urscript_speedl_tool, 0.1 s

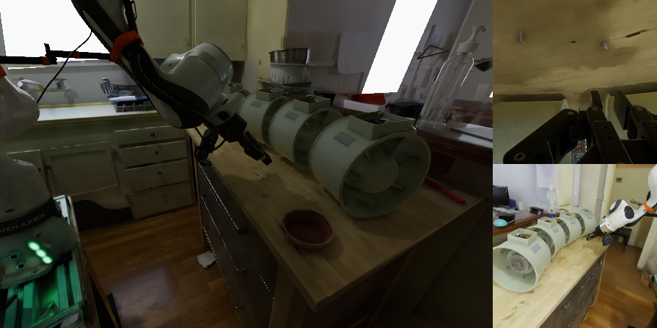R 66 251 531, 72 69 7, -10 0 100, 21. Camera 321, 1 45 89, 100 -3 0

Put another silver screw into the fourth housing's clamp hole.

speedl(in_tool([0.145, -0.004, 0.087, 0.00, 0.00, 0.00]), a=5)
rq_move(197)
